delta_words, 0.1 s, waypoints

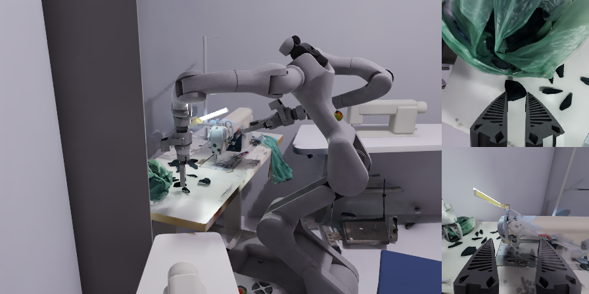R 138 630 2016, -87 37 33, 35 -1 94, 119. L -171 791 1719, -1 100 0, -3 0 100, 49. Camera 840, 0 34 94, 100 0 0

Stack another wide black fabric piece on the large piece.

R close 1 L right 35 up 4 away 27 cw 5 close 2
